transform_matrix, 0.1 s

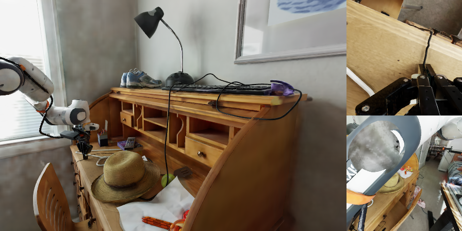R 658 335 14, 0 0 -100, -13 99 0, 2. Camera 235 -677 451, 77 62 -18, 63 -78 0
matrix: -0.991 -0.134 -0.002 0.658 -0.134 0.991 -0.002 0.335 0.002 -0.002 -1.000 0.014; gripper: 0.002

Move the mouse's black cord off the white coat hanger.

matrix: -0.991 -0.133 -0.006 0.657 -0.133 0.991 -0.001 0.335 0.006 0.000 -1.000 0.018; gripper: 0.000
